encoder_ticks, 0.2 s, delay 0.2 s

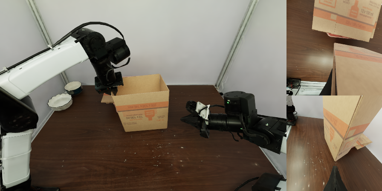R joints 34 55 31 -5 -26 -30, 224 -166 184, 43 80 -43, 90 -33 28, 0. L joints -46 118 133 -91 -10 -59, 315 120 236, 27 -5 -96, 23 -97 12, 2. Camera -113 -14 582, 77 2 -64, 2 -100 0
2431,2672,2405,1993,1754,1701,0,1528,3388,3557,1008,1937,1381,2

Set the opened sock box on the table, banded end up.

2431,2672,2405,1993,1754,1701,0,1527,3402,3554,983,1933,1389,0
